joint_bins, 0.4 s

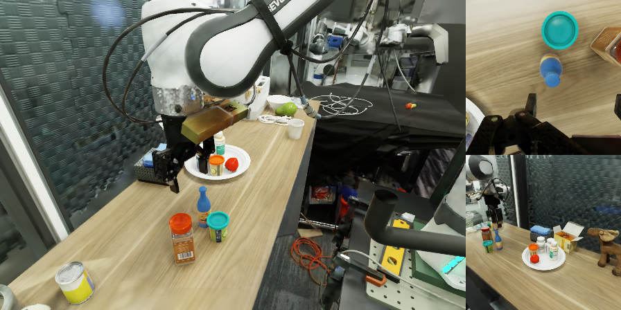R joints 5 18 22 -112 -8 127 38, 547 255 136, -3 0 -100, 13 99 -1, 78. Camera 246 588 470, 43 -74 -52, -86 -50 0

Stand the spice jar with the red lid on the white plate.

141 131 129 132 126 126 151 242
